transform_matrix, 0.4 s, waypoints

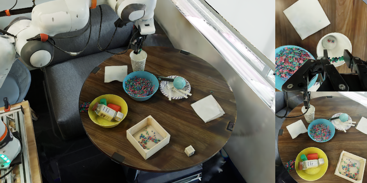R 714 183 155, -9 10 -99, 77 64 -1, 39. Camera 360 -745 1010, 23 60 -76, 93 -36 0
matrix: -0.635 0.768 -0.090 0.714 0.762 0.641 0.097 0.183 0.132 -0.007 -0.991 0.155; gripper: 0.039

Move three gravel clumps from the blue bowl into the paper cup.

matrix: -0.631 0.771 -0.086 0.717 0.765 0.637 0.095 0.186 0.128 -0.006 -0.992 0.157; gripper: 0.000
